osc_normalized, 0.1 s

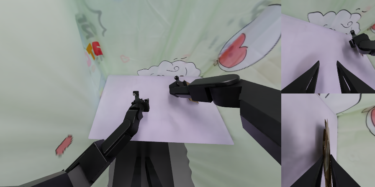R 603 -369 58, 24 -83 -51, -1 -53 85, 18. L 450 -1 137, 77 -38 -52, -16 -89 42, 46. Base. Camera 218 27 629, 50 0 -87, 0 -100 0

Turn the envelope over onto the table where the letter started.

[-0.014, -0.016, -0.018, -0.008, 0.003, -0.017, 0.73, 0.000, 0.000, 0.000, 0.000, 0.000, 0.000, 0.06, 0.000, 0.000, 0.000]
